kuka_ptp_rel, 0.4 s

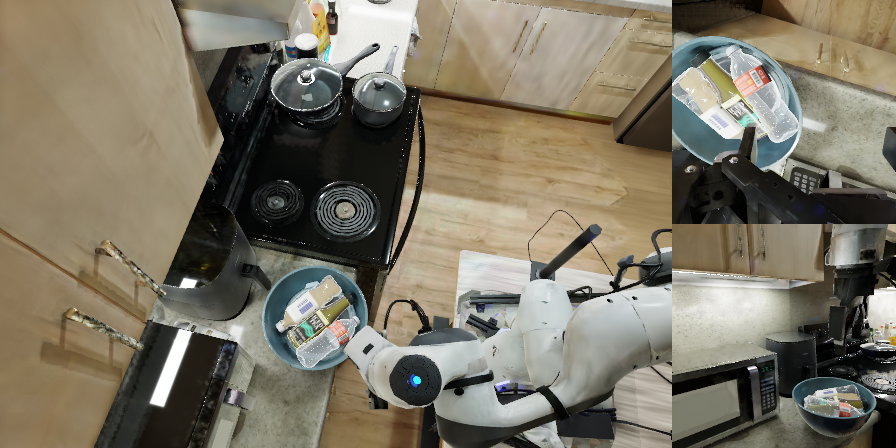R joints 6 -31 19 -136 -3 111 13, 390 152 310, 16 -18 -97, -19 96 -21, 88. Camera 425 314 1290, 9 -44 -89, -98 -19 -1

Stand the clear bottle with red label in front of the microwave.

PTP_REL {A1 1.27, A2 2.59, A3 -5.55, A4 -6.79, A5 0.66, A6 13.42, A7 -13.19}
GRIP(72.2)
